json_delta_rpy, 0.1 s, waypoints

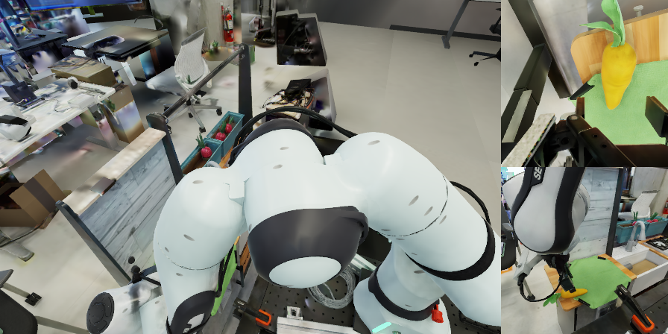R 502 215 78, -9 -33 -94, 98 -22 -1, 59. Camera 218 343 911, 30 -66 -69, -91 -41 0

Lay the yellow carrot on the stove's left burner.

{"arm": {"position": {"x": 8.7, "y": -0.4, "z": -2.5}, "rotation": {"roll": -0.5, "pitch": -0.2, "yaw": 0.3}, "grip": 0.71}}
